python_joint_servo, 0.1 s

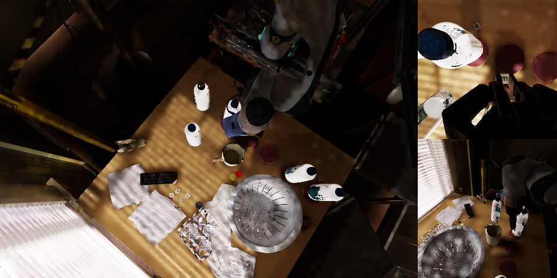R joints 20 11 -7 -141 -1 143 10, 427 92 156, -16 -5 -99, -9 100 -4, 18. Camera 707 116 1009, -19 -14 -97, -56 83 -1
arm.servo_j([0.343, 0.197, -0.128, -2.466, -0.022, 2.500, 0.170])
arm.gripper.move(0.018)

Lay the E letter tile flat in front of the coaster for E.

arm.servo_j([0.399, 0.277, -0.077, -2.586, -0.104, 2.743, 0.074])
arm.gripper.move(0.000)
